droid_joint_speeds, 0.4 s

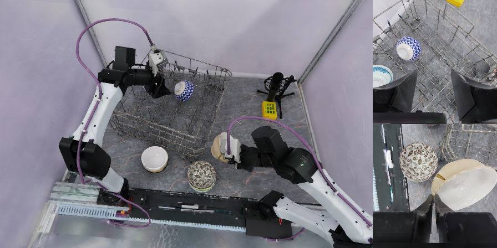R joints 47 49 60 -57 -21 -35, 120 -110 231, 18 72 -67, 98 -7 19, 5. L joints -7 89 94 -45 45 31, 379 149 308, 44 -77 -46, -87 -50 1, 61. Camera -161 27 940, 51 4 -86, 9 -100 1

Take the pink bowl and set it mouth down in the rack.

[0.01, -0.09, -0.39, 1.32, -0.05, 1.02, 1.00, -0.05, -0.80, -0.41, -0.36, 0.08, 0.00, 0.29]
